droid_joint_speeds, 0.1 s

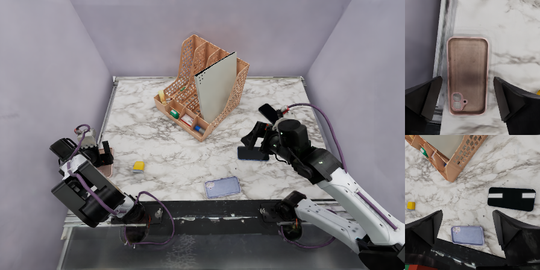R joints 34 46 49 -36 9 37, 225 -158 216, 76 32 -56, 7 -91 -42, 85. L joints 49 78 37 -16 25 31, 230 491 45, 64 10 -76, 17 -98 2, 85. Camera -110 44 851, 49 -1 -87, -1 -100 0

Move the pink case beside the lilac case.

[0.00, 0.00, 0.00, 0.00, 0.00, 0.00, 0.00, 0.00, 0.02, -0.06, 0.09, 0.00, 0.00, 0.00]
